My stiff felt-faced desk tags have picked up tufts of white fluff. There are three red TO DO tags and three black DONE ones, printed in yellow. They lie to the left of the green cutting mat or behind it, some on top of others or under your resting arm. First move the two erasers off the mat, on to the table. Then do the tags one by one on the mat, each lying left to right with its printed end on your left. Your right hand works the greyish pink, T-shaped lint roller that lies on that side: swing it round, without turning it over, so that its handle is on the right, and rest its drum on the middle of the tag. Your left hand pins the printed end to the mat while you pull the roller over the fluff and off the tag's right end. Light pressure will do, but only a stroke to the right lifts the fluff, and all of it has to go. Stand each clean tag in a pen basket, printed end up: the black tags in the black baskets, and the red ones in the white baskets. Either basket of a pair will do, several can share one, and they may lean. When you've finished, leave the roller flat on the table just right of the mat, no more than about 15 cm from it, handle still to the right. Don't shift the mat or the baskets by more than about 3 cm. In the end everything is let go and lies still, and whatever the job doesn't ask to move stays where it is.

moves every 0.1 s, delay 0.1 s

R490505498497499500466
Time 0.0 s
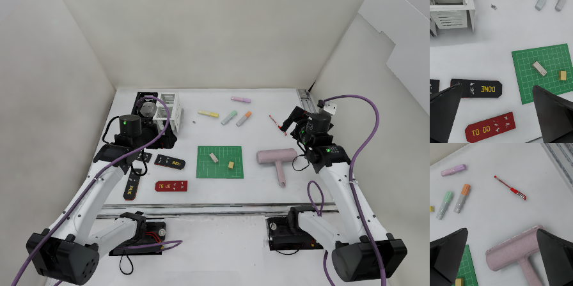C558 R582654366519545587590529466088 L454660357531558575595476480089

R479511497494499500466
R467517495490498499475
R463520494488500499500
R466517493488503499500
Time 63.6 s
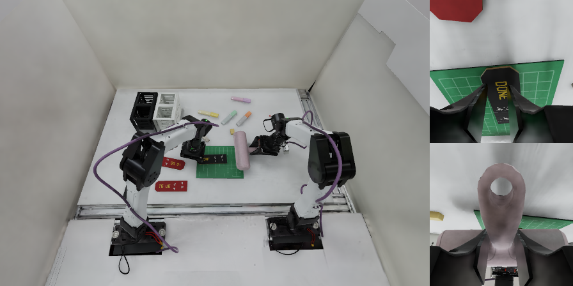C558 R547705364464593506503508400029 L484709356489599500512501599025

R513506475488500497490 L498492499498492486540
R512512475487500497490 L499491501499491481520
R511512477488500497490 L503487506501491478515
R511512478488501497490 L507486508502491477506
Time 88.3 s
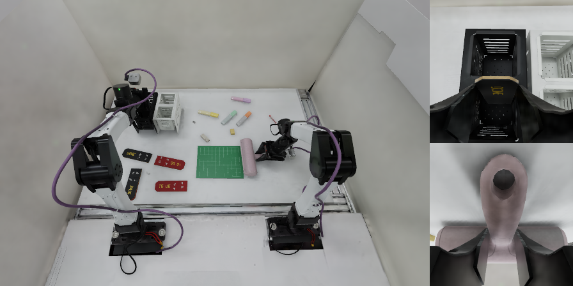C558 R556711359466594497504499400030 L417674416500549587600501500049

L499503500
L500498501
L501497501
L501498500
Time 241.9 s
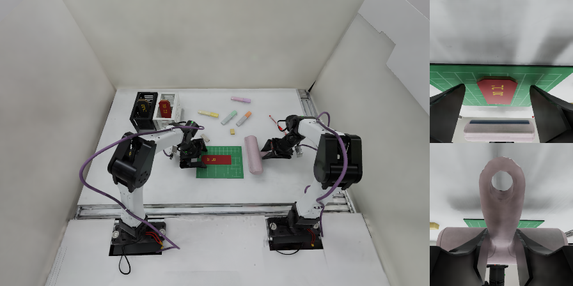C558 R560703358466594497505499400029 L490712356528596498501502600082

L506504500
L506504500
L506504500
L505504500
L504503500
L502501499
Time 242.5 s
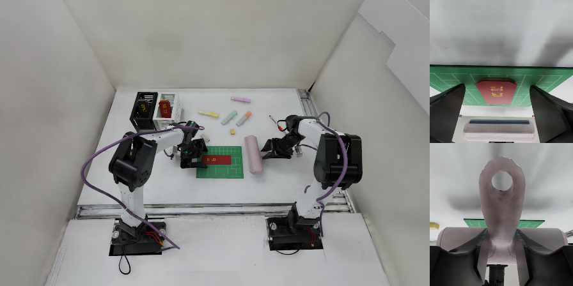C558 R560703358466594497505499400029 L490713357529596498501502600082

hold
hold
hold
hold
L500501499500500500460
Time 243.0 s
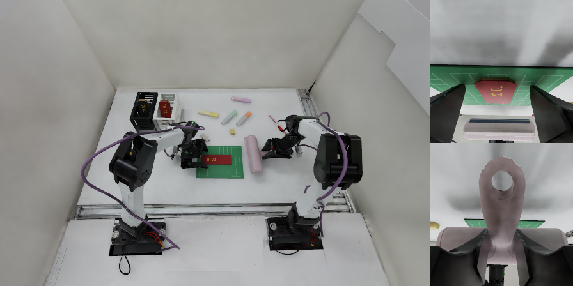C558 R560703358466594498505499400029 L491713357531595498501502600082

L500501499500500500460
L500501499500500500469
L499501498500500500492
L499500499500500501492
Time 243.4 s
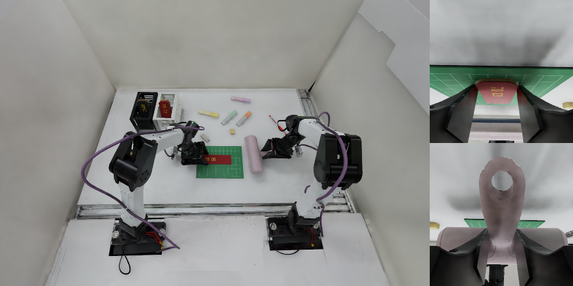C558 R560703358466594498505499400029 L491713357531595498501502600049

L499500499500500501492
L500491499
L500481499
L500468508506503499490
L499456518513506498490
L499443529521510496490
L499433537528512495490
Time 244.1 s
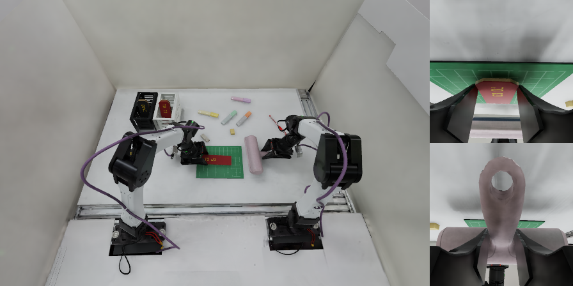C558 R560703358466594497505499400029 L491712356530595496503503600049

L495429541531512496490
L491430542532512497490
L489431541532512499490
L489431540533512500490
